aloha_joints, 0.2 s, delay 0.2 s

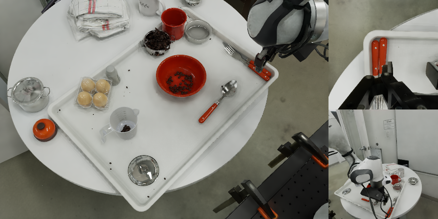R joints -17 28 -10 -136 10 161 -42, 428 -241 115, -3 -1 -100, -11 99 0, 50. Camera 223 331 828, 35 -29 -89, -64 -77 0
[-0.303, 0.481, -0.177, -2.365, 0.180, 2.815, -0.726, 0.59]

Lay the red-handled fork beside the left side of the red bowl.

[-0.397, 0.628, -0.104, -2.280, 0.243, 2.904, -0.772, 0.58]
